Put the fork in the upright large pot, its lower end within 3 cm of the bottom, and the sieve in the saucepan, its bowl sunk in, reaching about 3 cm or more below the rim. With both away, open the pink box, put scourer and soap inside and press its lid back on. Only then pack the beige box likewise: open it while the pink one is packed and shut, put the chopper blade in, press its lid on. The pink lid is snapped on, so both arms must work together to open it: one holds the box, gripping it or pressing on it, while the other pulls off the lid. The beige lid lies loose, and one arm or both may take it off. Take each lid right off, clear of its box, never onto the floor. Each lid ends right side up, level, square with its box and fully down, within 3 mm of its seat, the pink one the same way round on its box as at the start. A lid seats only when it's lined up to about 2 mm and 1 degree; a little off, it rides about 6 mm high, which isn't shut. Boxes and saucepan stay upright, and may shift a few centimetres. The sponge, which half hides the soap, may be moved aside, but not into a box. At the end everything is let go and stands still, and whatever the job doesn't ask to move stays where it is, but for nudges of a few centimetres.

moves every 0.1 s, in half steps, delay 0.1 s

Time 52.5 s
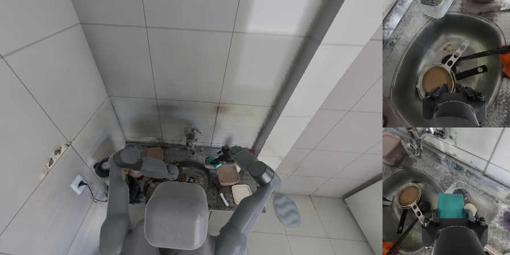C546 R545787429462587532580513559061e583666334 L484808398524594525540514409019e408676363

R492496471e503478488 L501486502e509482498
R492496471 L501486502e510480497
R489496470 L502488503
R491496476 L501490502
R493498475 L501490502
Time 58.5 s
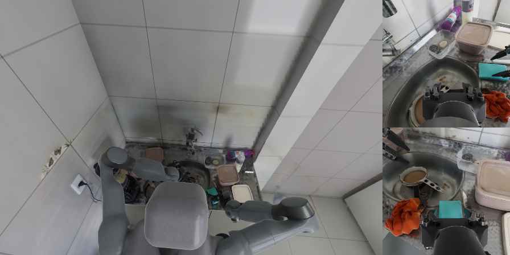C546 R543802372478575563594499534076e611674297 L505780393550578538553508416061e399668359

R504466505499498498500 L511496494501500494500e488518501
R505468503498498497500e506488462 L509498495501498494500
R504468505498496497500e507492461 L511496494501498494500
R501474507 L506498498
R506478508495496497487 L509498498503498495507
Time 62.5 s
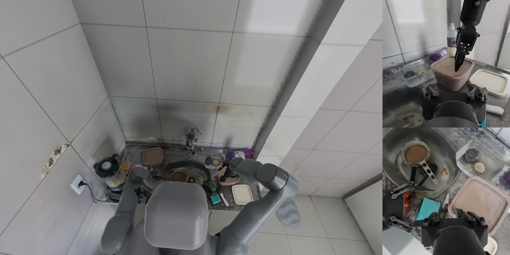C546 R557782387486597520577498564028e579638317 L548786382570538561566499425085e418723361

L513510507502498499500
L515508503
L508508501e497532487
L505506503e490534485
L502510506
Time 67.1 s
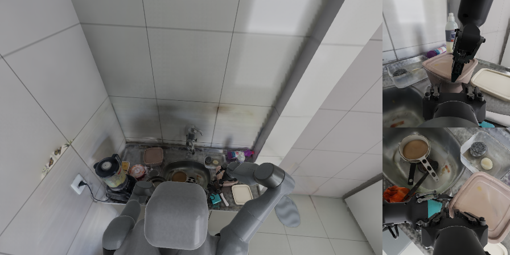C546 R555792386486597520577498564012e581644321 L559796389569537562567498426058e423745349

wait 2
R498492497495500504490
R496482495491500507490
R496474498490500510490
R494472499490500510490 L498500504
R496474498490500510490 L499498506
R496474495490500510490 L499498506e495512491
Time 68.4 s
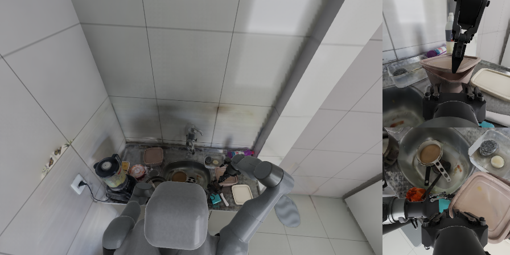C546 R552782382473596504575519563012e579642321 L559797389569537562567498426057e422747347

R510498513 L500498500500500500532
R509500511 L500500500500500500522
R509498511 L500500500500500500506
R509498511 L499500498
R506498508
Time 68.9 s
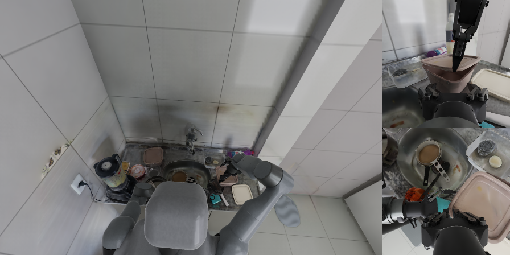C546 R553782383473596504576519563012e579642321 L559796389569537562567498426088e422747347

R504500505
R502498503503500498490 L493500495
R501496502505500496490 L490496490
R499494498505498496490 L490496487
R500496500e489486496 L492496486e484514487
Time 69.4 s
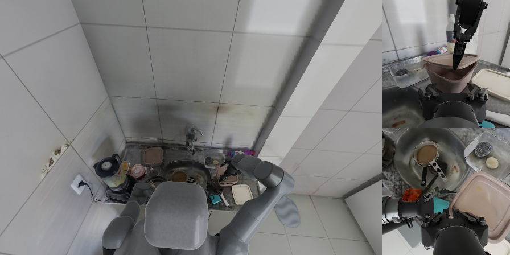C546 R554782384475597506576516563012e579641321 L558795389569537563568498426088e421748347

R500496500505500496490e488488497 L490496487e484516487
L491498489
R499496498 L497496492
R500496500503500498490 L497498492
R500496500505500496490 L494498492
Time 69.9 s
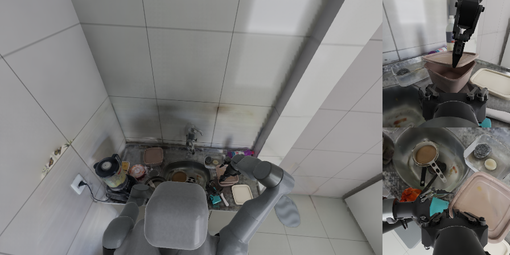C546 R554781384477597509576512564012e577639320 L556794387569537562567498426088e418749345

R497494500505500496490 L493498491
R498494501506500495490 L493498491
R498494501506500495490 L494498489e489512489
R499494498 L493498491e489512489
R499494498505500496490 L494498489
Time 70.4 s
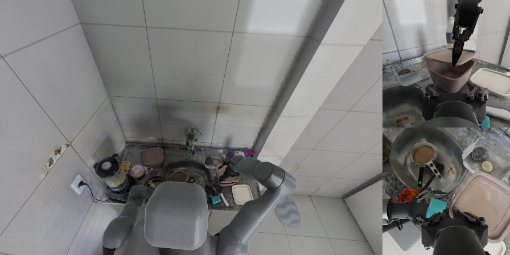C546 R554780384481597513576507564012e577637318 L554794385569537563568499426088e416750345

R500496500506500495490 L494496492
R496496498 L498498494
R500494500505500496490
R501492502509500493490
R499494498506500495490
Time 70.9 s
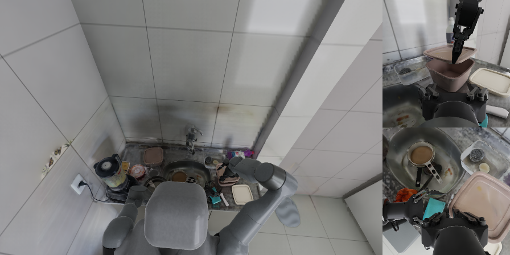C546 R554779385485597518577501564012e577635316 L553793384569537562567498426088e415751344

R496496495
hold
hold
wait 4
R508502491500506500490
R516502482500514500490
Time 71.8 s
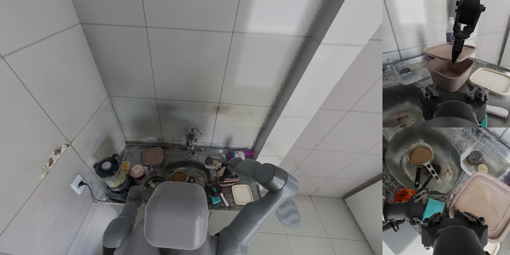C546 R554778384486597519577498564012e577634314 L553793384569537562568498426088e415751344

R520504477500516500490
R512502486500510500490
R510502484498510501490
R516502482500514500490
R520504477500516500490e527506473
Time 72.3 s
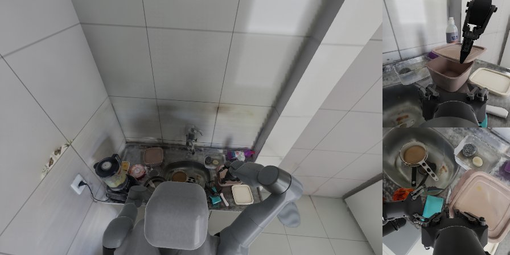C546 R558779380489597521584498555012e579633311 L553793384569537562567498426088e415751344

R519504475501516502490e531506471
R515502478501516504490
R509502485500510503490
R511502489500510500490 Le495510491
R516502482500514500490 Le495510491
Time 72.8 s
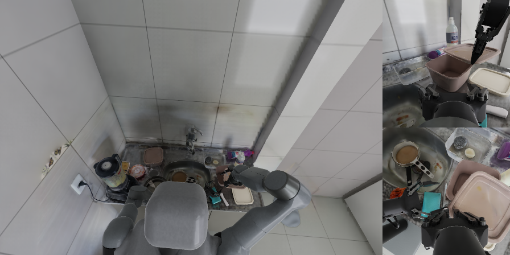C546 R562780375491597522589498545012e583633306 L553793384569537562567498426088e415751344

R519504475500516500490e525506473
R517504476500516500490e526508472
R514504476500516503490
R510502487501510502490
R510502487501510502490 L497488502498502504500
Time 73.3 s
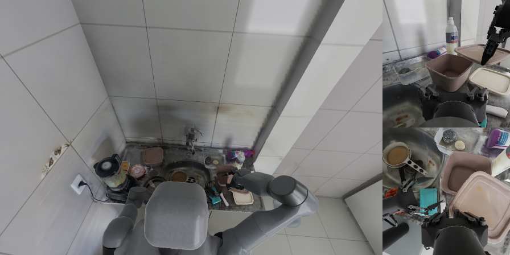C546 R567780370495597523595498532012e587634301 L554793384569537562567498426088e415752343

R514502482501514502490 L495478504495504507500
R518504478500516500490 L498466507497504505500
R518504478500516500490e523512471 L498468507497504505500e495492507
R518504478501516502490e528514468 L497470505495504507500e497494505
R506502485500510503490 L497478505
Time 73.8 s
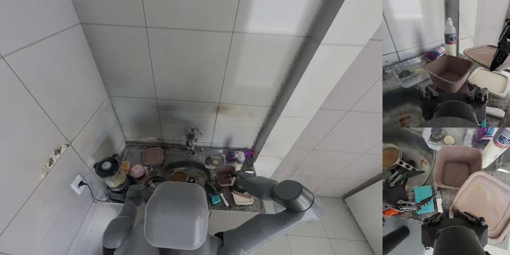C546 R571781365498597524598497520012e589634296 L553788384569543558565499424088e414749345

R505506491500506503490 L498476504498502504500
R508512491501508502490 L495478504495502507500
R513516487500510500490 L497466510495502507500
R509516483500510500490e525522483 L496466508495504507500
R510516484500510500490e530524479 L498464507497504505500e501460530
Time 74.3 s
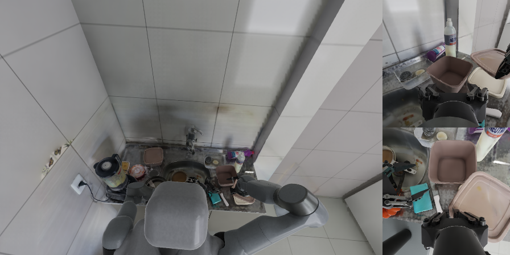C546 R574783362500597524599497512012e592636294 L552782385568550554563499422088e414746348

R505516483500510503490 L499466506496504508500e504452535
R509516485500510503490 L496468508497504510500
R510516487501510502490 L499466506497504505500
R507522489500506500490 L499466506497504505500e504446530
R501528492e526534495 L498466504495504507500e504432538
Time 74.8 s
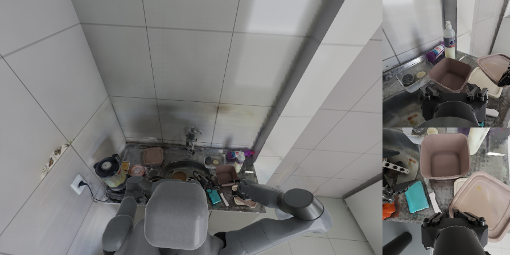C546 R577787359502597525600497504012e596640291 L551775386566557549560499420088e414736354

R501532494e531540494 L497464510498504507500
R498532497501502504490 L498468504496504508500
R500532497 L498470504496504508500e507438525
R502532496 L499464508498502507500e508424529
R502532496500502500490 L496466511498502507500
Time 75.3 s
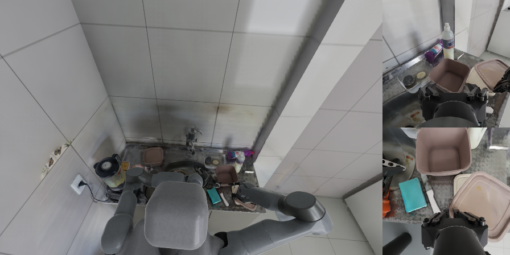C546 R577794358501597524600498503012e601647291 L551768386564563544558498418088e415722361

R502532496e526542495 L498470507496504508500
R500520497e524538486 L499482506e504444515
R494516499 L495480507498502504500e500432516
R497516502 L482482506498502507500
R498520501 L479476509497502505500
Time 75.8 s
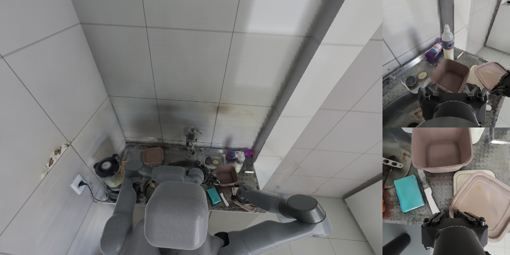C546 R578799357502597524600498502012e605654291 L549762387561568540556499417088e416708365

R500520500e518530494 L479478509497502505500e488434507
R500520500e520534490 L479476509497504505500e491418507
R497520500 L477474513499504508500
R499520498 L476480511496502508500
R500516500 L483482508497502505500e496440498
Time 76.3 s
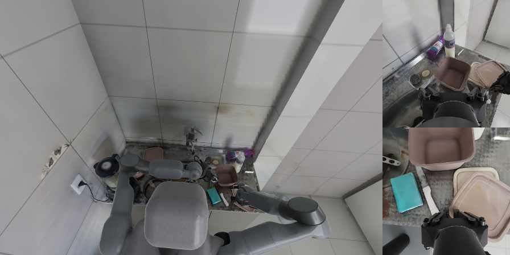C546 R578804356502597524600498502012e608659290 L544757388558573535553498415088e413694366

R501512502 L477488510e490436497
R500510503e513526490 L470496514502498503500
R500510503e514528486 L467504506
R497510502 L470502504498500501500e482460494
R498510501 L470502504e484448492
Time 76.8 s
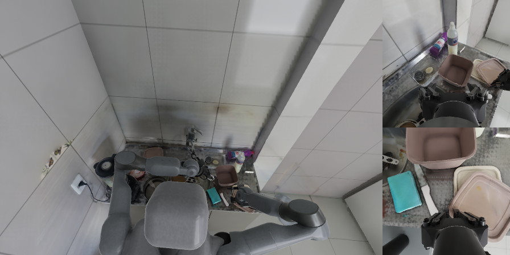C546 R578807356502597524600498502012e610664290 L538755390557575534553498415088e409685365

R500510500 L468500508500500503500
R500510500 L468502505
R500510503e508520494 L470502504
R500506503e510520490 L480502503e497460492
R498504501501502502516 L481502502500500503500e500452490
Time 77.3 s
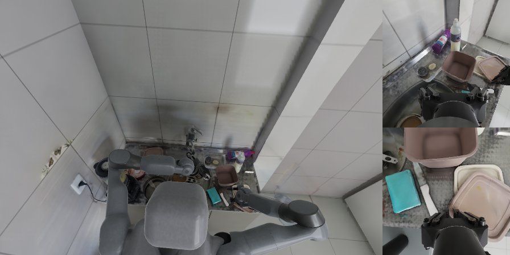C546 R578809356502597524600497502012e611666290 L531756391556576533553497415088e404678363

R500502500500502500516 L475502504
R500502500500500500514 L471506502
R500502500500500500505 L468506505
L471504505e486470488
L470504504e490464487
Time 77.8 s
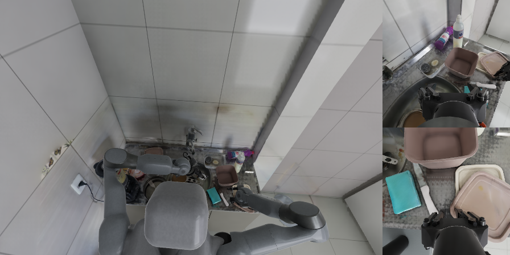C546 R578809357502597525600498502027e611667289 L525757392555577533553498415088e400673361

L468504505500500503500
Re504508492 L470506504
Re504510492 L481504505
R500494500 L480504503e495476491
R498486501 L475504504e494472489
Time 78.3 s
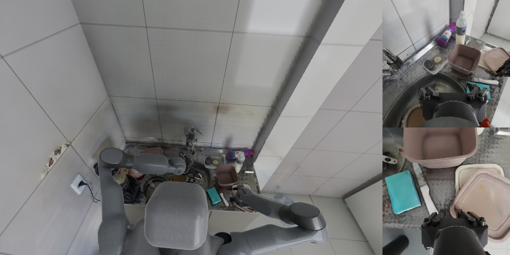C546 R578809357502597525600498501028e612668288 L518758392555577532553497415088e397668359

R497482502 L469504506501498504500
R495482504 L469506506
R497480505 L471506505
R497480502 L468506505
R498480504 L470506504e487480487
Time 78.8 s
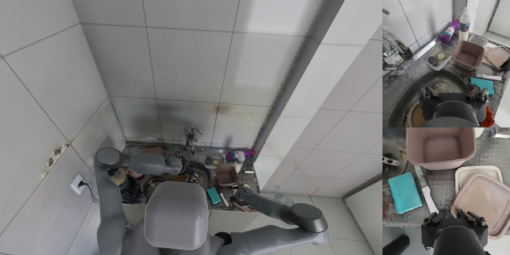C546 R578805357502597524600498501028e611666287 L511759394554578533554498416088e394665356

R498480504 L471506505498502501500e492476486
R498486504 L479502506
R495482504e491476505 L479502509500500503496
R494474502e487468506 L473504508
R497468505 L470506511500500503500
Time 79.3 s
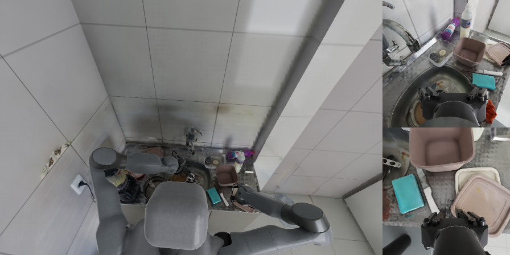C546 R577802357502597524600498501028e610663286 L506760394553579531553498415087e391661354

R498468507 L469506509e493480488
R497468505 L471504508500502503500e496476488
R495468507 L469504509
R495468507e481464502 L470506511500502503500
R497468505e480460503 L469506509
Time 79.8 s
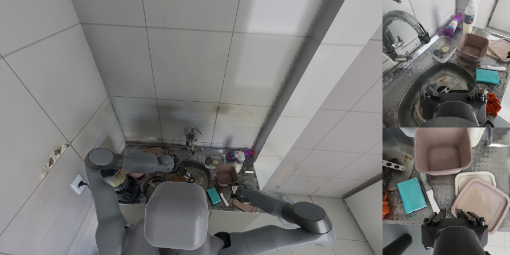C546 R576795358502597524600498501028e608657285 L498762396552580530552498415085e388659351

R500478503 L479502509
R498480507 L479504509501500504494e505480493
R492478509500496500500 L476506509499502506494e509476493
R493472513 L473504511499502506495
R492470516e481470505 L471504515
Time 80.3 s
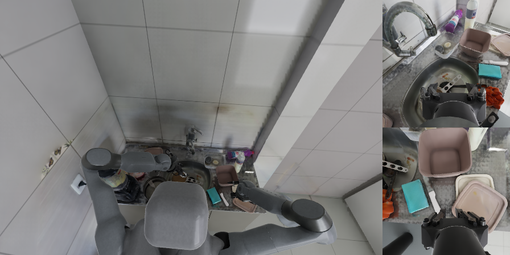C546 R576790359502597524600498502028e605651285 L493763398550582529551499414080e387656349

R494470518e479468509 L470504514500502503500
R495470517502496499500 L470506514498502504500
R495472517 L470506514500502503500e504482492
R494472518503496500500 L471504515500502503500e507478492
R496478514 L479504512
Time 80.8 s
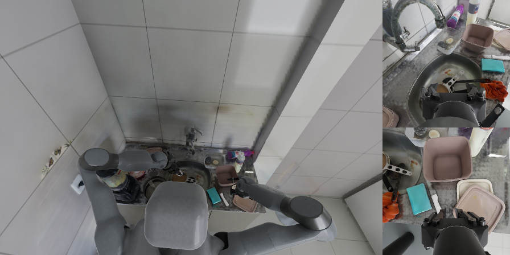C546 R574784361501597524600498504028e601646286 L486765400549583526549499413079e385654348

R494486518503496500507e484480512 L481504512501502504492
R490490523503494500507e482482522 L477506510499504506492
R493492526502494499505 L471504515499504506495
R491492527502494499500 L471504518e509482495
R490492526502494499500 L470506516499502506500e512482496
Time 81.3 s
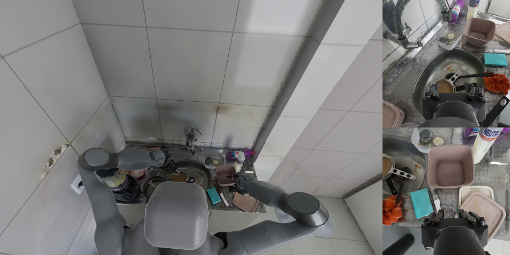C546 R572781366499597526600499507034e599643289 L480766402547585524547500412072e385653347

R488492527502494499500 L471506515498504507500
R488492527501492502500 L472504517499504506500
R488492527501492502500e483488524 L471506518
R494494518e480484520 L480504510500502503500
R495498517500496497506 L480504510498502504490e517484499
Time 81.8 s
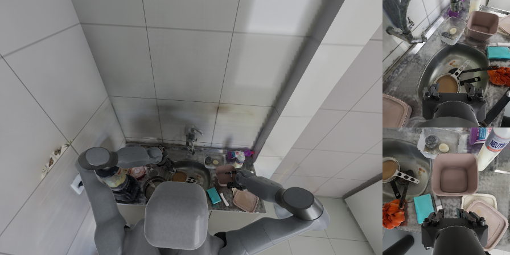C546 R570780372497596527599500512034e597642294 L474768405544587522544500410072e387651346

R492500522502494499506 L478504515499504506490e521482501
R489500529503494500500 L472504519499504506493
R489502529503494500500 L472506519499504506500
R489502529503492500500e484494528 L474506518499504506500
R488502527501492502500e481492530 L474508515499504506500
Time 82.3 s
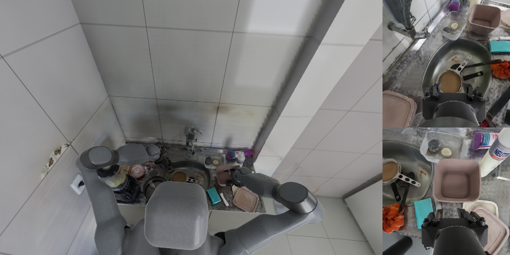C546 R568780378496596528599500516040e595642299 L468769408541589519541500409063e389649346

R493502526502492499500 L471510515498504507500
R491502527502494499500 L473510514498504507500e518492504
R492500519 L481506512e518490504
R492500519502494499506 L481504512501502504491
R489500521500494500506e480494523 L478504515498504504491
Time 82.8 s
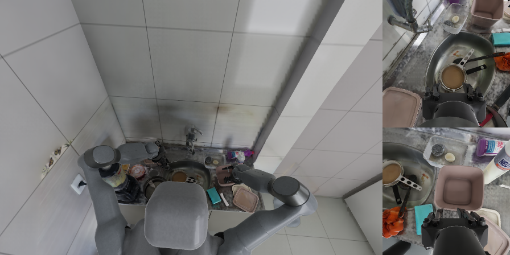C546 R566781383494596529598499521041e592642304 L462771411538591516538501408061e392648347

R488500527501494502500e477492529 L475504517499506506493
R491500530503492500500 L472506519499504506500
R491502527502492499500 L474508515499504506500
R488502527502494499500 L472510517499504506500
R488502527503494500500 L476510514498504507500
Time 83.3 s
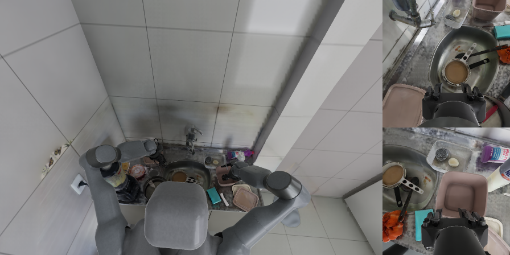C546 R564782390492595530597500526045e588641310 L456772414535593514534501406053e393648348

R488502527503492500500 L474510515498504507500
R494500518e478494520 L483506511
R492500519500496500505e475492523 L481506512500504503491
R495502522499494498505 L479508512498506504491
R493502526502494499500 L472508517498504507493
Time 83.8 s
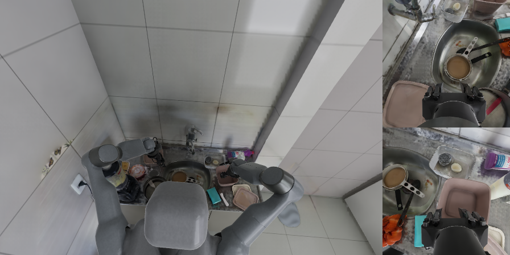C546 R562782395490595530595500530048e585642315 L451773417532594511531501405048e394649349

R488502527503494500500 L474508515498504507500
R487502526503492500500 L474508515499504506500
R488502527503492500500e479500525 L472510517499504506500
R488502527501494502500e474500525 L474510515499504506500
R493502526502494499500 L474508515499504506500
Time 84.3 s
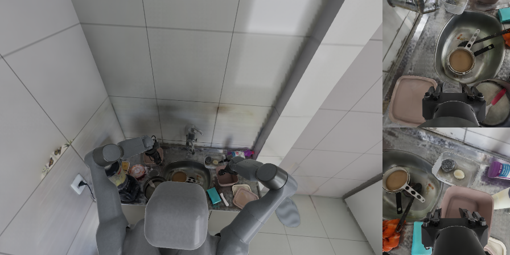C546 R559783402487594532593500536050e582643320 L444775420527596508527501404044e396651351

R496502518 L482506509
R491502517500496500506 L483506511498504504491
R489500524500494500506 L479508512497506505491
R489500529502492499505 L472508517499504506493
R488502527503492500500 L472508517499504506500
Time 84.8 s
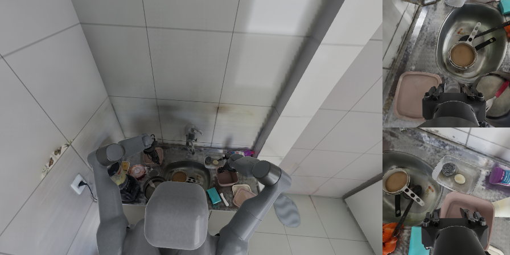C546 R558784407486594532592500540055e579644324 L439777423524597506524500403036e398653353

R487502526503494500500 L473508514498504507500
R488502527501494502500e477504523 L474508515498504507500e497520510
R487502528501494502500e476504524 L474508515499506506500e495522509
R494502528502494499500 L475508517498504504500
R494502515 L483506511
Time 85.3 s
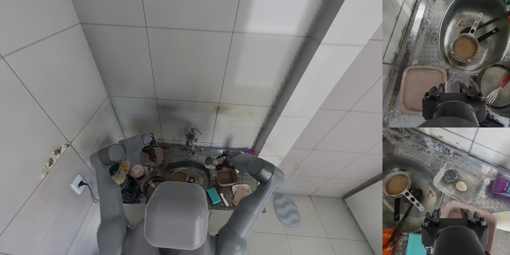C546 R555785413484593532590500544056e575646329 L432778426519598503520499402035e398656354

R492500519502494499505 L487506510500502503495
R489502524502494499505 L488506507500504503495
R486502531503494500500 L485506510
R485502530503492500500 L485506510498502504500
R488502530503492500500 L483506508
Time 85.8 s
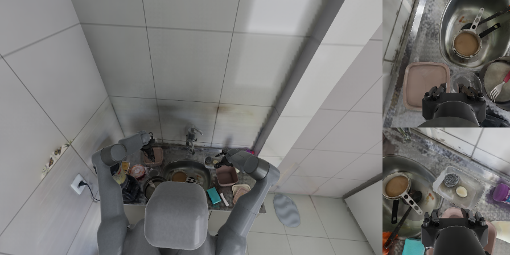C546 R554785419482593533588500548061e573649332 L429779428517598502518499402031e399658356

R486502531501492502500 L485506510501504504500
R488502530501494502500 L483506508499504506500
R489502524502496499500 L489504506e495514504
R487502523502494499506 L495502504e491512502
R487502526503492500506
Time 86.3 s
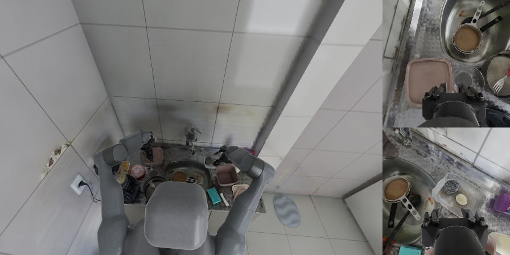C546 R551786425480592533585500553062e570653336 L425780430514599501515499401031e400661357

R489502529503494500500
R490502526501494502500
R489500524501494502500
R490502523502494499500
R489502521
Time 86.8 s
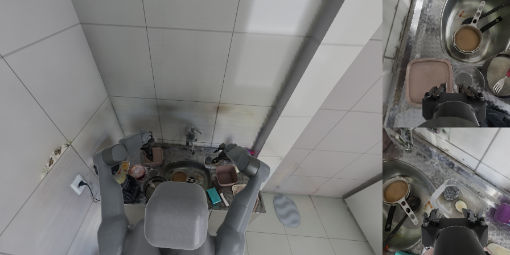C546 R550787431478592533582500557066e568656340 L426780430514599501516499401031e399661357

R489500519501496502500
R492500516
R494500515502496499500
R493500511
R492500509
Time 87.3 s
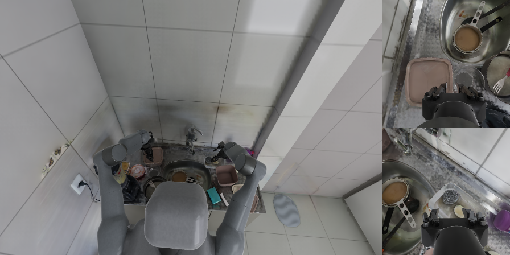C546 R548787435477591533580499560066e566659342 L425780430514599501516498401031e399661357

R495500509501498502500
R493498511
R496498511500498500500
R493500511500496500500
R493500511
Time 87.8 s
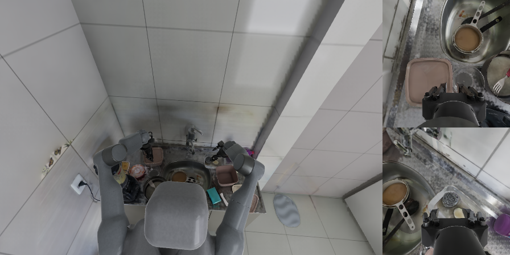C546 R547788438476591533579499561066e565660343 L425780430514599501516498401031e399661357

R493500511
R493498511502498499500
R495500509503496500500
R495500509
R496500511
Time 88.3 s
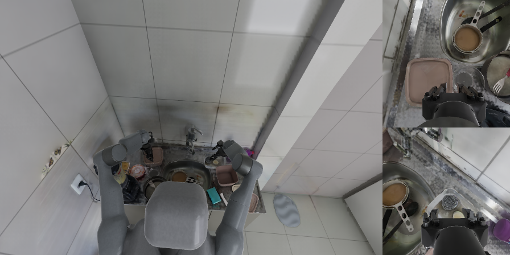C546 R546788440475591533578498563066e564662345 L425780430514599501516498401030e399661357

R496498508 Le492506499
R495498504 Le492506499
hold
hold
hold
